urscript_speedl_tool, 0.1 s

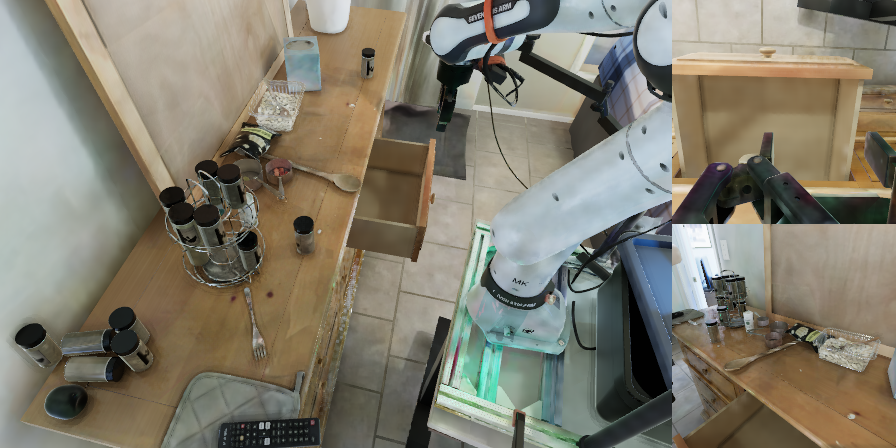R 260 634 867, -2 100 1, -19 1 -98, 69. Camera 1074, 0 77 64, 100 0 0

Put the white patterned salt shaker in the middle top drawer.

speedl(in_tool([-0.534, 0.011, -0.019, -0.09, -0.18, -1.35]), a=5)
rq_move(52)
